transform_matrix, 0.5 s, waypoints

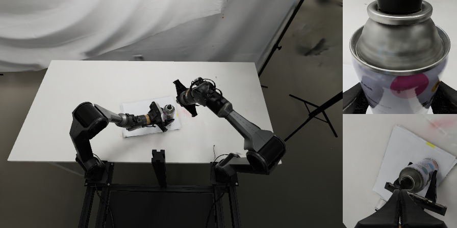R 258 -85 251, 41 31 -86, -69 -51 -51, 0. L 273 -39 76, 43 -78 -45, -88 -48 -1, 60. Camera -177 -47 928, 47 -1 -88, 1 -100 1
right matrix: 0.598 -0.691 0.405 0.258 -0.801 -0.509 0.315 -0.085 -0.011 -0.513 -0.858 0.251; gripper: 0.000
left matrix: 0.209 -0.876 0.434 0.273 -0.396 -0.482 -0.782 -0.039 0.894 -0.008 -0.448 0.076; gripper: 0.060

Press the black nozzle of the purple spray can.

right matrix: 0.658 -0.701 0.273 0.275 -0.753 -0.615 0.236 -0.045 0.002 -0.361 -0.933 0.231
left matrix: 0.202 -0.877 0.437 0.273 -0.354 -0.481 -0.802 -0.041 0.913 0.007 -0.408 0.078; gripper: 0.020
